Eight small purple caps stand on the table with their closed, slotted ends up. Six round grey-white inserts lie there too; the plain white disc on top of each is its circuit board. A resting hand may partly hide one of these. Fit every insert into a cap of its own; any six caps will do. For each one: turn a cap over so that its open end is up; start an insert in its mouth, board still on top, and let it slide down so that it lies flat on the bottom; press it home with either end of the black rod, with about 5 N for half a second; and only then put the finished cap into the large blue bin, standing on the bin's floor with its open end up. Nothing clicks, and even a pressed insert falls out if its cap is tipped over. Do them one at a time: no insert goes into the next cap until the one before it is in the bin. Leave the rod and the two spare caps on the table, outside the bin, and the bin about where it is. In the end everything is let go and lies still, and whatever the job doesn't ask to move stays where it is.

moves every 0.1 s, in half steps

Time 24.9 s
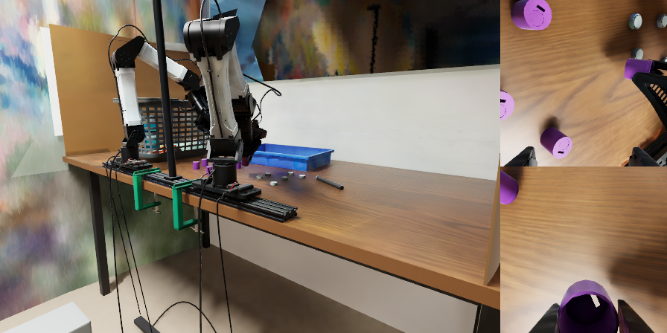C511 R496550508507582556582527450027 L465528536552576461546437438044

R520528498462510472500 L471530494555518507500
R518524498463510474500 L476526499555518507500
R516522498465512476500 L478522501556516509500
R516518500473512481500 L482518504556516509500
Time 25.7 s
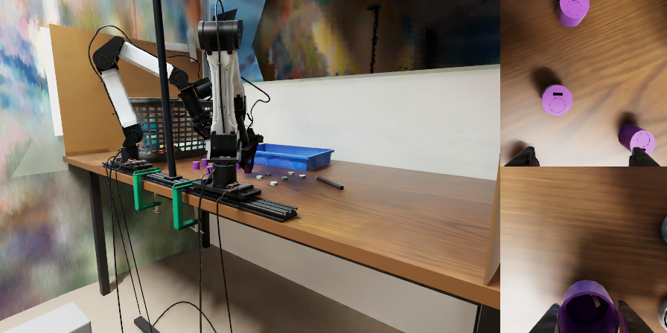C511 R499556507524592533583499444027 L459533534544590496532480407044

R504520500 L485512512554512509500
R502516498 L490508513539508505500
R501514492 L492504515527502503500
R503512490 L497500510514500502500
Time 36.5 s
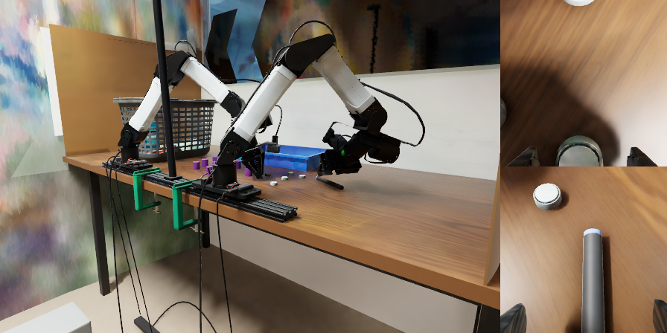C511 R561554481475563574594499533062 L506559498532594492478500402042

L494508501500500502490
L492508501500500502490
L492506503500500502490
L492506501500500504490
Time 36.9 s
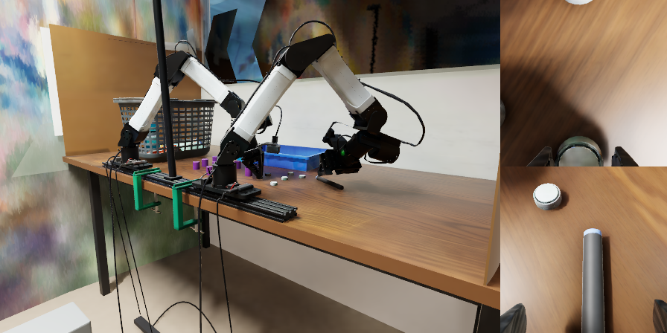C511 R561554481475563574594499533062 L506560498532594492478500402026

L504468500500500496490
L516432498499500490490
L514404498499500492491
L516378498499498490491
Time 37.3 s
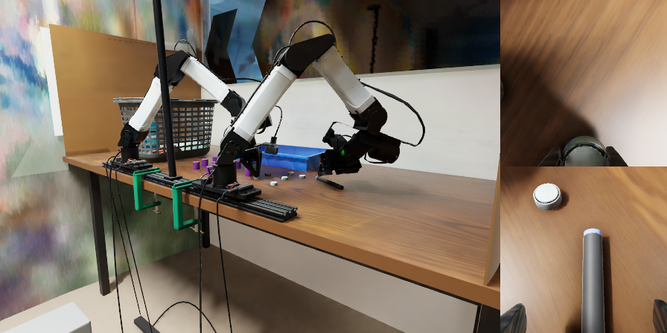C511 R561554481475563574594499533062 L503559498526596493478499402020

L512360500499498492495
L501354506500498496495
L484380514500496502495
L470406520501494508505
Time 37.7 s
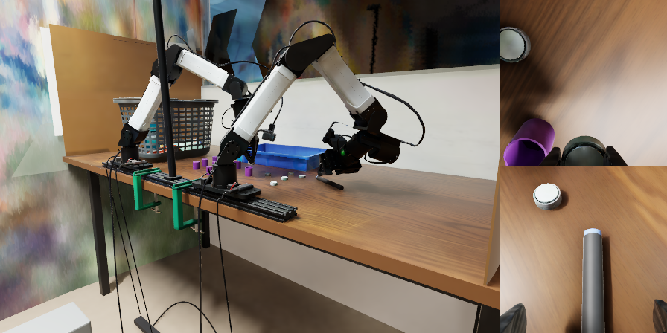C511 R561554481475563574594499533062 L498547500516599496479499402020

L470432520501494512500
L480446515501494512500
L495454509500496504500
L500470504500496504500
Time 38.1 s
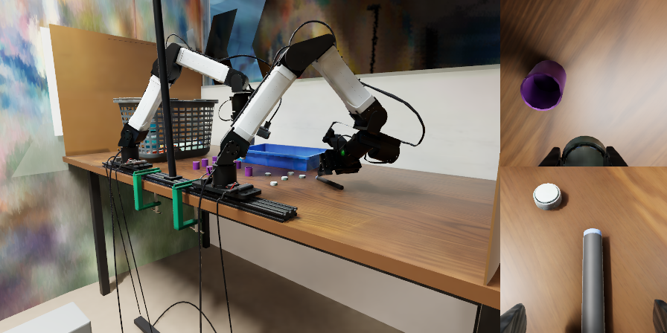C511 R561554481475563574594499533062 L491542503504600498481499402020

L505492507500496504500
L513506510500494500500
L516514512500494500500
L514512512500494500500
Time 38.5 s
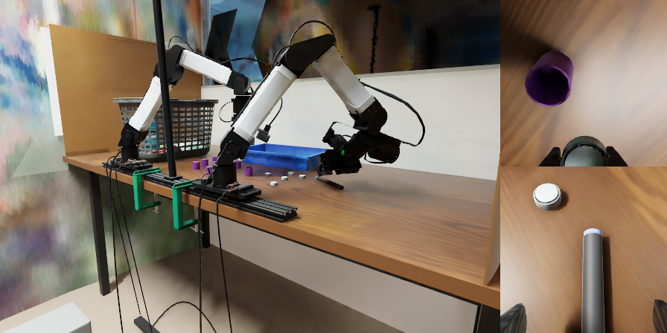C511 R561554481475563574594499533062 L490545505500600498482498402020

L513504506
L515500504
L515500504500496496500
L515504506
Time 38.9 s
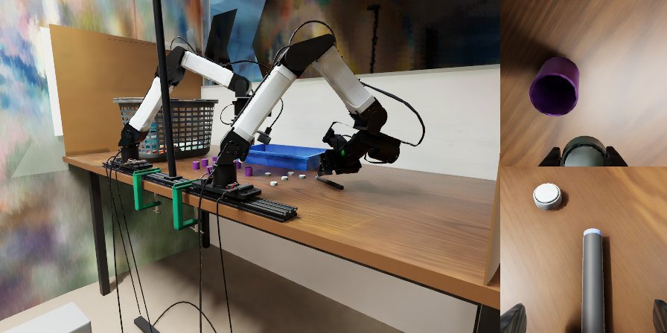C511 R561554481475563574594499533062 L491546505499600499483498401020

L513504506500496498500
L511504507
L513504506500496498500
L511500505
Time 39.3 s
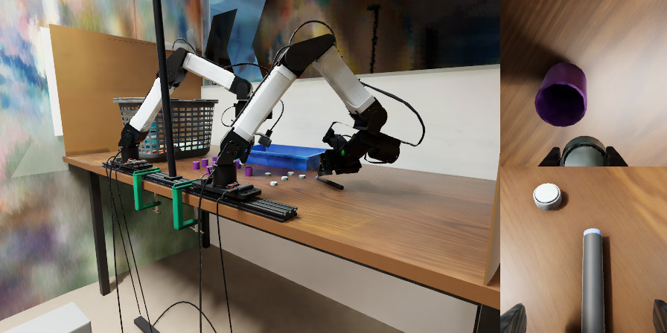C511 R561554481475563574594499533062 L492548506499600499484498401020

L510498503
L510492501
L512490499
L512490499
L512490500
L512490499
L510490499
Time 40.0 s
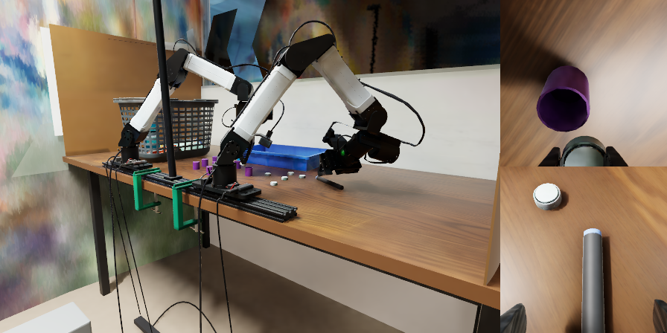C511 R561554481475563574594499533062 L492549507499600499484498401020

L506492499
L504496500
L502496500
hold
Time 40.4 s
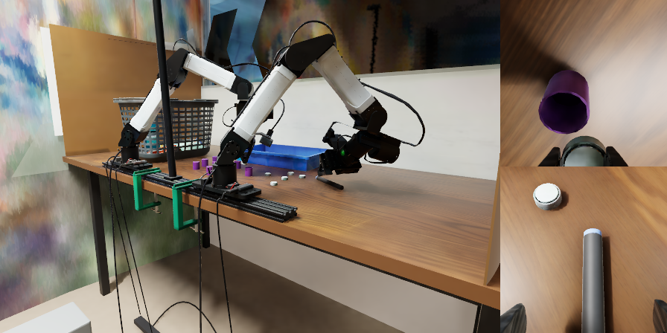C511 R561554481475563574594499533062 L493548507500600498485498401020

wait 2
R500510502 L503502506
R502520504500500502500 L507508509500498500500
R500524504501502506500 L509510511500496498500
R498528502499502510500 L509514511
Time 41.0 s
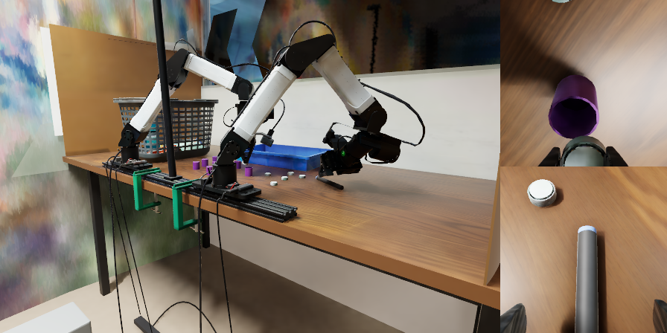C511 R562554481476563574594497533062 L494549508500600498487498401020

R496534502500504512500 L509514509
R494538503500504514500 L507516509500498500500
R494538503500504514500 L509516505
R492538503500504516500 L508512501
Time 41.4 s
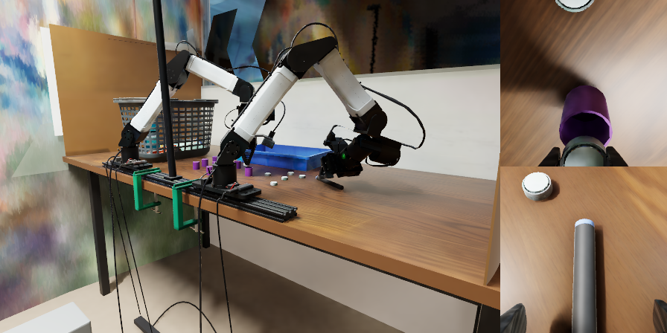C511 R563556481476563574595498532062 L495550509501600498488498401020

R492534503500504514500 L506510499
R492528503500502512500 L506508499
R492524503501502512500 L504506500
R492524503501502512500 L504506500
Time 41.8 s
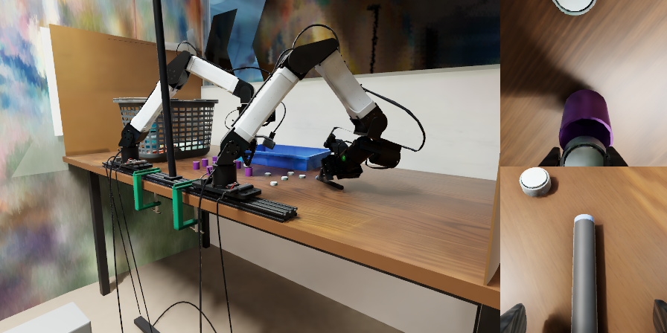C511 R563558481476563574595499532062 L495551509500600498488498401020

R492524503501502512500 L504506500
R492522503501502510500 L504506500
R496516502501502508500 L504508500502500498500
R499506504 L506506499
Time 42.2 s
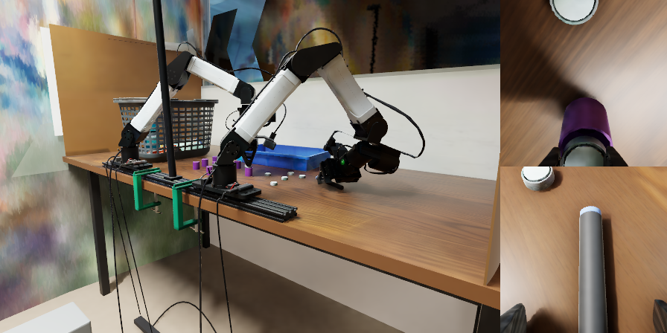C511 R562560481474562574595503531062 L496552509502600498488498401020

R500504504 L502508500
R500504502 L500510500500500500500
R502504500500500500495 L502510500
R502506500498500500495 L500512500
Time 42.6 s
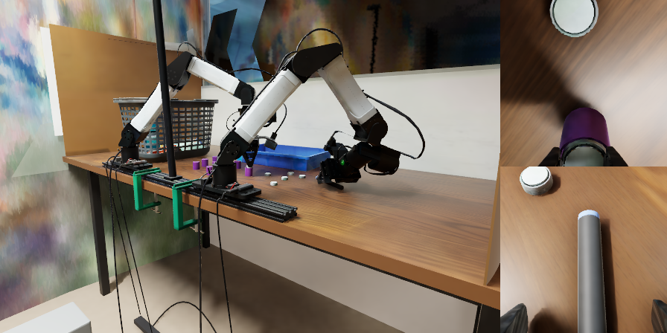C511 R562560481474561575595504530059 L497552509503600498488498401020

R502504500498500500490 L496510500
R502504498498498500490 L496508500
R500504496496498500490 L496506500
R500504496496498499490 L496506500
